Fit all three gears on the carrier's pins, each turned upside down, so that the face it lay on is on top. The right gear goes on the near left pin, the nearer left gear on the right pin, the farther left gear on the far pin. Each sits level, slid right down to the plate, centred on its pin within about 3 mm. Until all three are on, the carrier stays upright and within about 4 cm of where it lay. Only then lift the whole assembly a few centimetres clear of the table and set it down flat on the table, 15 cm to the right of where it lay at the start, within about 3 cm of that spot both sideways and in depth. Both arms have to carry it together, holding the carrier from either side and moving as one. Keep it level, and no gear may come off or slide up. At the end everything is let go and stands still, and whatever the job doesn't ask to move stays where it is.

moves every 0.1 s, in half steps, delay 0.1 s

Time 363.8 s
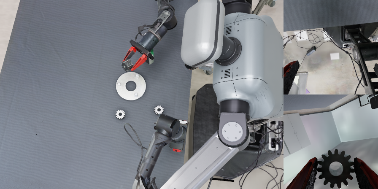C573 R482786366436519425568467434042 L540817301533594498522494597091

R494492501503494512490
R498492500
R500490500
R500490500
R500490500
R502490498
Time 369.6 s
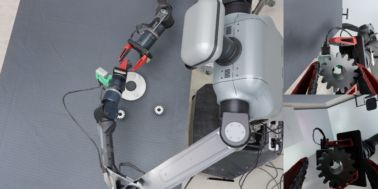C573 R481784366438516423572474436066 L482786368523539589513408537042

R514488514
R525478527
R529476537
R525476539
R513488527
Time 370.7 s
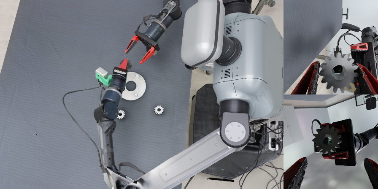C573 R488778372438515423572475436068 L482786368523539589513408537042

hold
L502506500498502504490
L512522499498510514490
L528542497495524529490
L543566493491536543490
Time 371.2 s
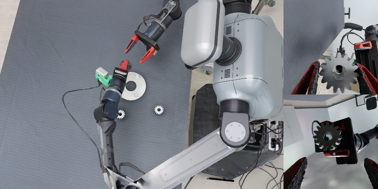C573 R488778372437516424572474436068 L482788368523542588523410537042

L549582492490544552490
L551592488491552559490
L546600484489556564490
L542600481489558564490
L534596480489560562490
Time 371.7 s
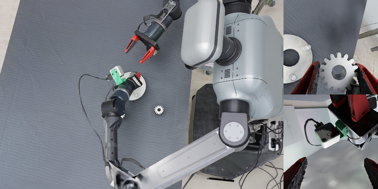C573 R488778372437516424572474436068 L491810363528564571579443521042

L524590481489560560490
L514578484488556556490
L511566489490548548490
L507552491493540539490
L507538495493532529490
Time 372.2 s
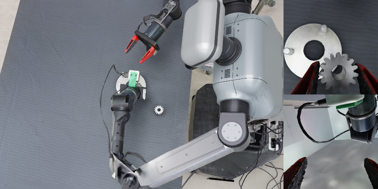C573 R488778372437516424572474436068 L492829358518583552598491480042

L508524497496520515490
L508510501498508504490
L506506501
L504504500
L506504499
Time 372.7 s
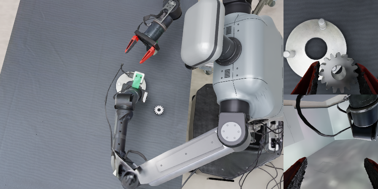C573 R488778372437516424572474436068 L492833357515586548595501469042

L506504501
L506504501
L506502501
hold
hold
hold
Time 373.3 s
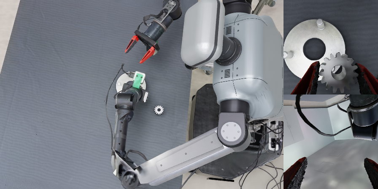C573 R488778372437516424572474436068 L493833357515586548595501469042

hold
L496516498
L487548493
L485558492
L495538493
L502512500
hold
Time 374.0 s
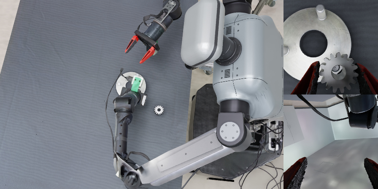C573 R488778372437516424572474436068 L491841356515587548595500469042

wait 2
L498500500
L498504500
L498508500
L500514500
L502514500
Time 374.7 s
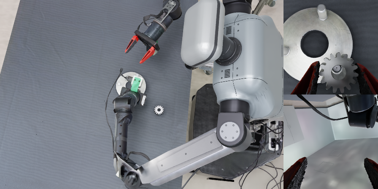C573 R488778372437516424572474436068 L491842356515586548595501469042

L502514500
L502512500
L502512502
L502510500
L502508500
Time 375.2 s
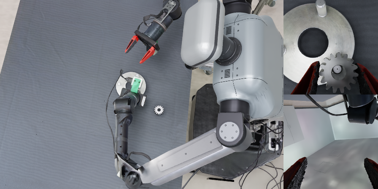C573 R488778372437516424572474436068 L491845356515586548595500469042

L500508500
L500508500
L502508500
L502508500
L502508502
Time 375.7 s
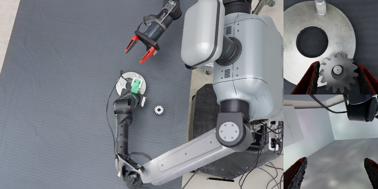C573 R488778372437516424572474436068 L491847356515586548595501469042

L500506500
L500506500
L500506500
L502508502
L502508502
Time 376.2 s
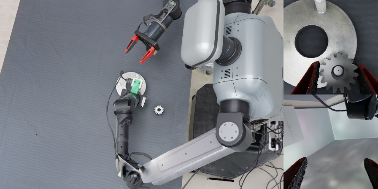C573 R488778372437516424572474436068 L491848356515586548595500469042

L502506500
L500506500
L500504500
hold
hold
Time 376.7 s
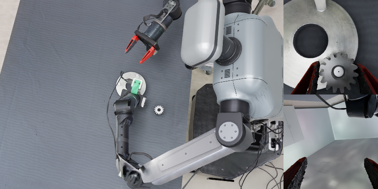C573 R488778372437516424572474436068 L491849356515586548595500469042

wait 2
L502500500500500500527
L502500500500500500527
L500500498500500500519
L500500498
L500478498
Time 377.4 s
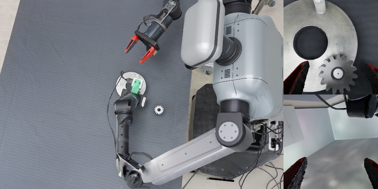C573 R488778372437516424572474436068 L491849357515586549595501469067

L500458496
L496446496
L491448495
L491468495
L493488495
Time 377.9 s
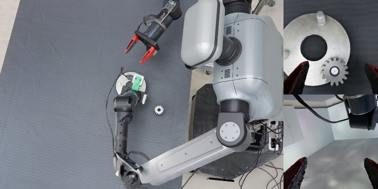C573 R488778372437516424572474436068 L492839358516586549595501468067

L497500494
L499500494
L500500496
L500502496
hold
hold
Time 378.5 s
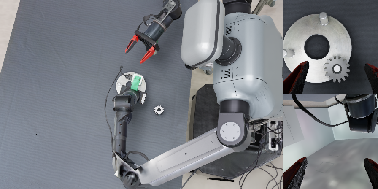C573 R488778372437516424572474436068 L491838357515586549595502468067

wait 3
L511502491498498500500
L540508467496492500500
L576512443496486500500
L600510426498480498500
L606498425502478498500
L593488435504480500500
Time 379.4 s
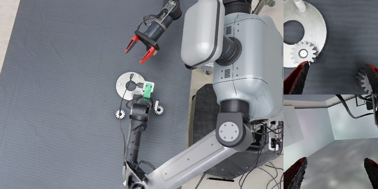C573 R488778372437516424572474436068 L505838347508587549598501480067

L563490456502486500500
L530496478500494498500
L507500495
hold
hold
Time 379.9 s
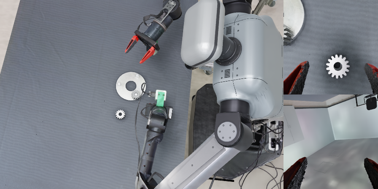C573 R488778372437516424572474436068 L515837340505586550599501489067

hold
L500528500
L506584497
L515604492
L523566493
L516522500
L502502504
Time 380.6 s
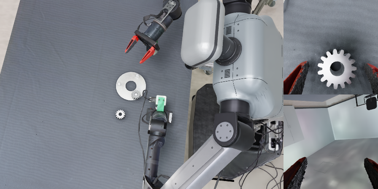C573 R488778372437516424572474436068 L517851338505587549599500489067

hold
L498500504
hold
hold
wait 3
L500500500500500500460
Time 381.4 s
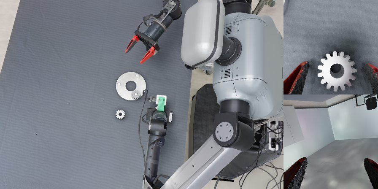C573 R488778372437516424572474436068 L517851339505586550599501489067

L500500500500500500460
L500500500500500500474
L500500500500500500486
L500500500500500500487
L500500500500500500487
L498476500
L498452502
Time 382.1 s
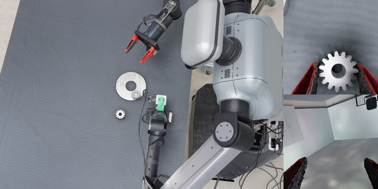C573 R488778372437516424572474436068 L517851339505587550599501489042

L489426509502490502490
L480416514502480504490
L472412519502472504490
L467410526502466504490
L462410533503466506490
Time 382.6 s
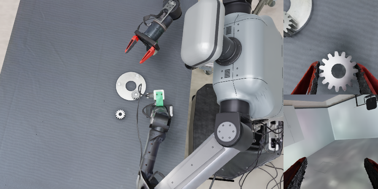C573 R488778372437516424572474436068 L514835340498587549600498508042

L460410539503466508490
L461416541509476493490
L463418545516486480490
L450426536515482474490
L443430533515482474490
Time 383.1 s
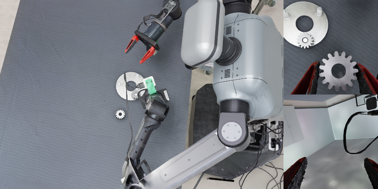C573 R488778372437516424572474436068 L507817349497585552594484531042

L449436530515482474490
L451440528515480474490
L455444527515480472490
L457448529517480470490
L459452527517482470490
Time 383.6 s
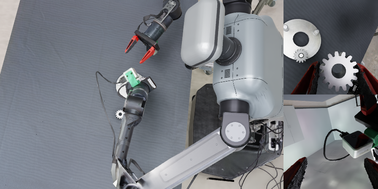C573 R488778372437516424572474436068 L498803357510577563579455541042

L461454527515482470490
L465458526515480470490
L467460528517482470490
L473464525516484468490
L473466523516482468490
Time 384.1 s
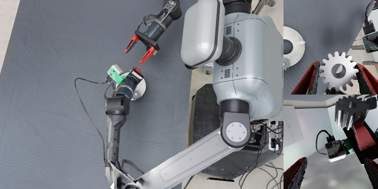C573 R488778372437516424572474436068 L490794363520563575556430545042

L476470521516482468490
L478474519516482468490
L480478518516482468490
L482480516514482468490
L484484514511486473490
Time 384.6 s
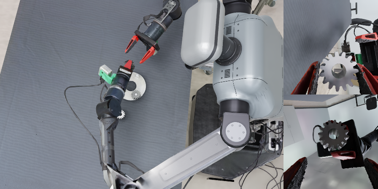C573 R488778372437516424572474436068 L484787368523546586526412540042

L485486512510490479490
L491490509507494489490
L498494504
L500496502
L498496502
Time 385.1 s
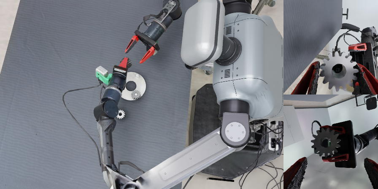C573 R488778372437516424572474436068 L482785369523539589513408537042

L498496502
L500496502
L500496502
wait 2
R485512490
R457530473
R450536466
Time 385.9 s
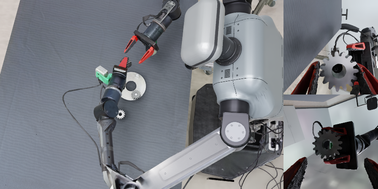C573 R486780372437516424572475435068 L482785370523538589512408536042

R474520471
R496506484
R501500492
R500502496
R500502496
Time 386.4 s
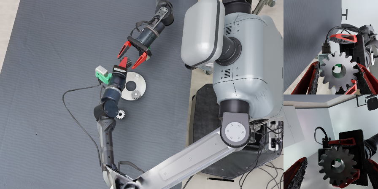C573 R481783368437516424572475435068 L482785370523538590513408536042

hold
hold
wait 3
R500500500500498500460
R500500500500498500460
R498500502500500500474
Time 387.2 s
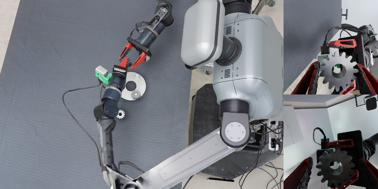C573 R481783367438515423573474436048 L482785370523538590513408536042

R500498502500500500487
R500500502500500500487
R500500500500500500487
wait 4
L500500498500500500527
L500500498500500500527
L498502496498500502519
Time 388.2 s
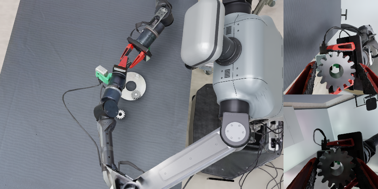C573 R481784367438516423572474436042 L482784370523538590512408536056

L500504496
L486492484
L475480473
L462476466
L462476464
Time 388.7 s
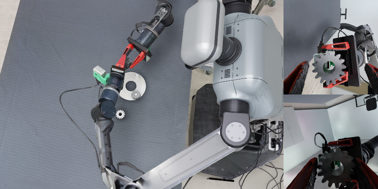C573 R481784368438516423572474436042 L479781368523538590513408536067

L477488477
L488498487
L497504494
L500504496
L500504496
L500504496
L500504496
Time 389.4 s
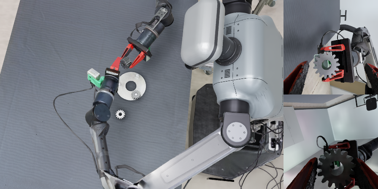C573 R481784368438516423572474436042 L476778364523538590513408536067

L498504496
hold
hold
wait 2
R498502502500502496490
R494512503496504486490
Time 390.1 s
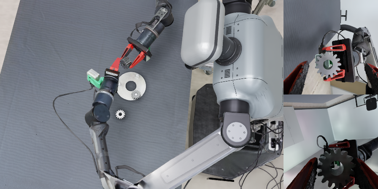C573 R481784368438516423572474436042 L475778364522539589513408536067

R490528503493506473490
R485542506489510461490
R483552506488514449490
R483560506485518439490
R485566506482522434490
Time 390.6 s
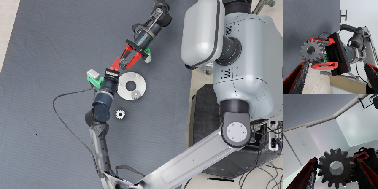C573 R477794370438531428551446433042 L475778364522539589513408536067

R489572507481528428490
R497576508481532424490
R505576507483534421490
R511574509482538420490
R517568510484542419490
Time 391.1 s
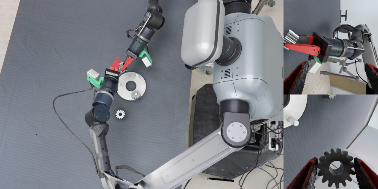C573 R476814374450560437482422440042 L475778364522539589513408536067

R525562509487544421490
R531554506489544423490
R536546502491542427490
R538536502494542432490
R538528500496540436490
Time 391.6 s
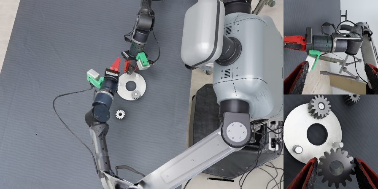C573 R484829378476581446416455470042 L475778364522539589513408536067

R538520498499534444490
R534512496500530452490
R530508494500524462490
R522504495501518472490
R515502494500510482490
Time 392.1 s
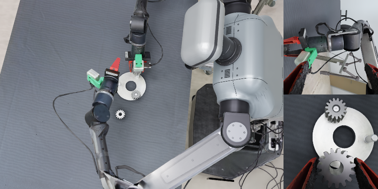C573 R492834379497587450400495498042 L475778364522539589513408536067

R507500493499502492490
R505498493
R505498495
R507498495
R507500495
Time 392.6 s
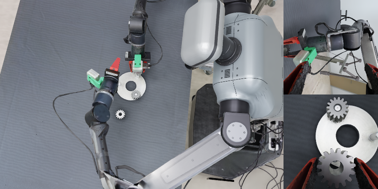C573 R493834379499587451400500501042 L475778364522539589513408536067

R504500496
R504500498
hold
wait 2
R498514500
R494536499
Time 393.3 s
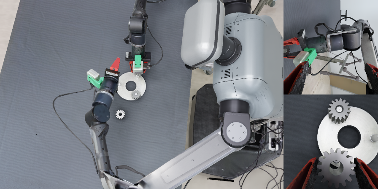C573 R493834379500587450400501501042 L475778364522539589513408536067

R494546499
R502530498
R505510495
R502500496
hold
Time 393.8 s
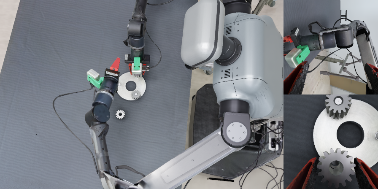C573 R492840379501587450400502501042 L475778364522539589513408536067

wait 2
R502502498
R500504498
R502510500
R500514500
R500516500
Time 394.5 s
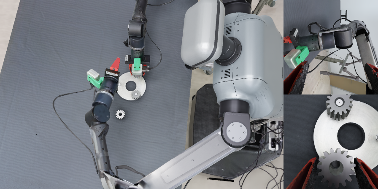C573 R493841378501587450400501501042 L475778364522539589513408536067

R500514500
R500514502
R502512502
R502514500
R502516500
